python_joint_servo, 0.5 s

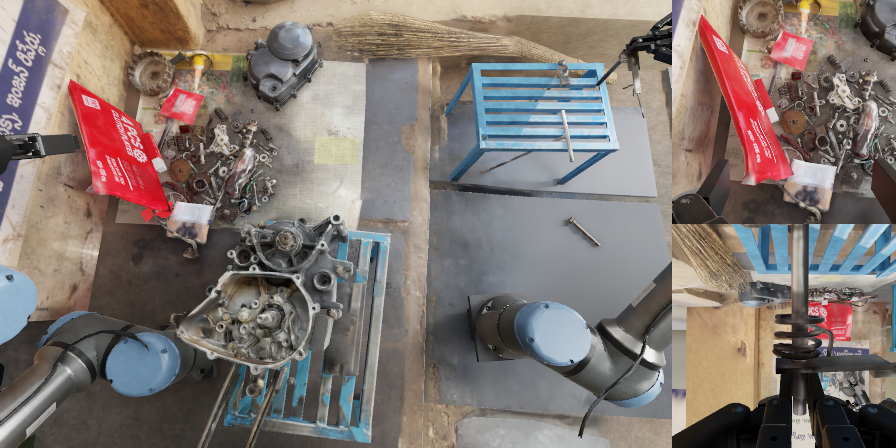R joints -124 -147 -36 -150 148 -338, 601 -703 397, 9 97 -24, -100 9 0, 12. L joints 71 -127 112 -103 -82 -16, 372 451 587, 48 -2 -88, -3 -100 1, 88. Camera 85 -2 1119, 22 1 -98, -8 -100 -2
right.servo_j([-2.170, -2.560, -0.631, -2.622, 2.584, -5.894])
right.gripper.move(0.012)
left.servo_j([1.246, -2.211, 1.950, -1.795, -1.432, -0.285])
left.gripper.move(0.088)

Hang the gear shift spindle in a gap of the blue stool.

right.servo_j([-2.172, -2.639, -0.700, -2.560, 2.599, -5.967])
right.gripper.move(0.000)
